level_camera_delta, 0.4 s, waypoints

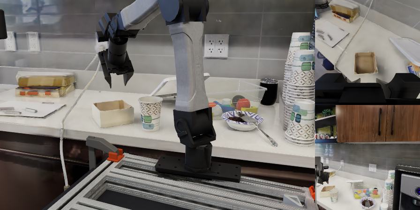R -140 209 1004, -19 70 69, 93 -9 35, 50. Camera 374, 0 27 96, 100 0 0

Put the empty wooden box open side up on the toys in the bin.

R444527493500492509501
